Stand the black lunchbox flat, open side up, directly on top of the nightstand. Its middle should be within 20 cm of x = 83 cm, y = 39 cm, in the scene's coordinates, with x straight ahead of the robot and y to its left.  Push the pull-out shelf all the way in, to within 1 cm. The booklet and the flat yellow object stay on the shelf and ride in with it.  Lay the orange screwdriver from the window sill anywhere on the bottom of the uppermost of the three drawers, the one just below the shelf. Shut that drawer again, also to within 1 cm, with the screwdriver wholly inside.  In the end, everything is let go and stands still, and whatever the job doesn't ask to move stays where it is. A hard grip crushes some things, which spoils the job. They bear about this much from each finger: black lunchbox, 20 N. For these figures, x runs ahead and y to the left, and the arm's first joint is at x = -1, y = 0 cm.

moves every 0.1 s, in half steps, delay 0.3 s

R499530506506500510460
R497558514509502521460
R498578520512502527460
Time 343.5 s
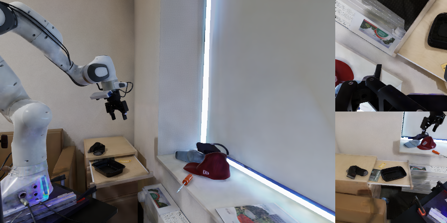C507 R436549507522597511418513556089e352449410

R500594525515500531460
R502600529515498531463
R503594527516498529473
R503594527514500528483
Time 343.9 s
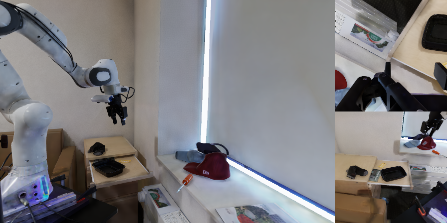C507 R435556508514598514419503558061e356448413

R505594528514500528493
R507588529513500526500
R512590532512498523500
R516592532512498523500
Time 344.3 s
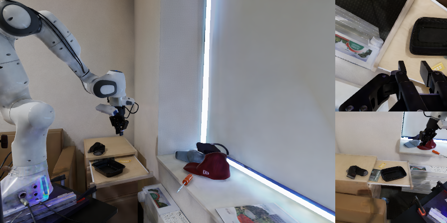C507 R433570510497598521420485558029e367446422

R519590531512498520500
R520594530510498519500
R517598530510498519500
R513592530509498521500
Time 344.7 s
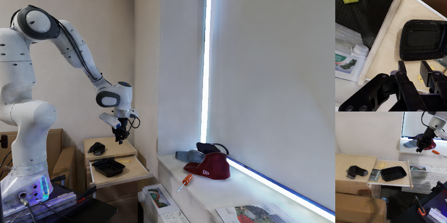C507 R432583514483594528424469557029e375447434

R512594532509498521500
R512596532511498522500
R513592530511498522500
R512594532512498523500
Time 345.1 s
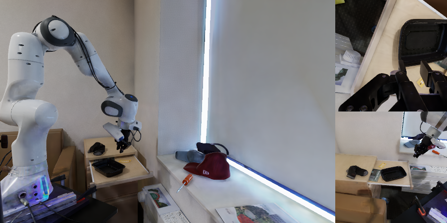C507 R432596517474591533428459557029e382451452

R509592533512498523500
R508586534513498521500
R507564529512498516500
R502552529511500513500
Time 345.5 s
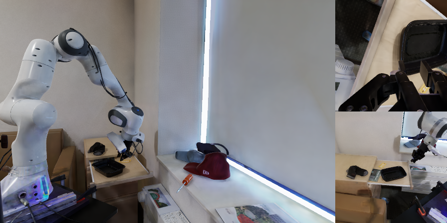C507 R432609520464586536434450555029e390459466

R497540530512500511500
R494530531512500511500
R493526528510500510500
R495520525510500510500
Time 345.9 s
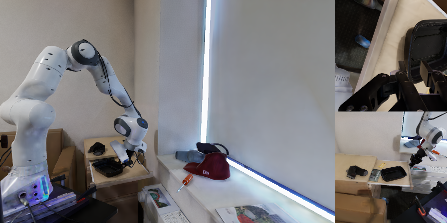C507 R431620522458582538438443554029e397467475

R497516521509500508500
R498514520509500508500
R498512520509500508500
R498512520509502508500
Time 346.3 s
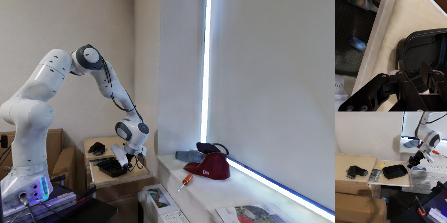C507 R429625525454579539441439553029e400472479

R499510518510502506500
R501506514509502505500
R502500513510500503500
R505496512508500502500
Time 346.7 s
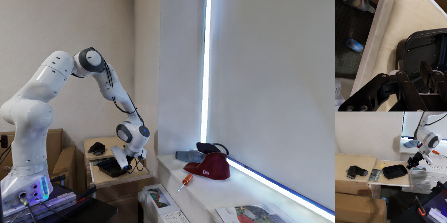C507 R428627526452578540442438552029e401474480

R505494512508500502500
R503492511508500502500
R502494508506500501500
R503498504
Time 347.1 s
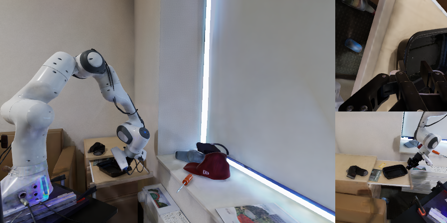C507 R428628526451577541443437552029e402475481

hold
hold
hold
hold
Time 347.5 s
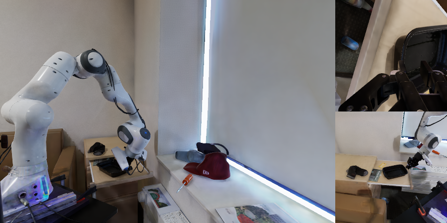C507 R429627527451576543443435550029e403475480

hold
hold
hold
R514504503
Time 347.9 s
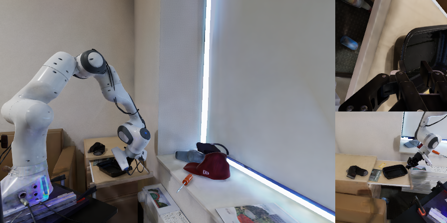C507 R429627528451576543443435550029e403476480

R527506506
R539510508
R546512508
R529522509
R509530509
R484544516
R466556527
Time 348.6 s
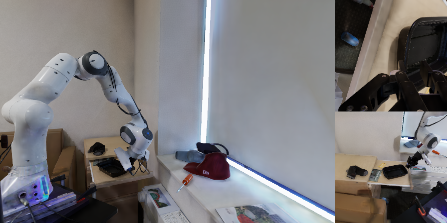C507 R433628530452576544442435549029e405478481

R468554528
R476550523
R490538513
R501526507
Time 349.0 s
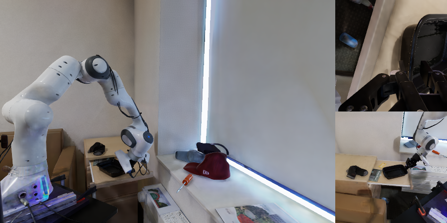C507 R431633532450575544444433549029e407482483

R507516504497500494500
R509510500497500494500
R507506499497500494500
R505506498497500494500
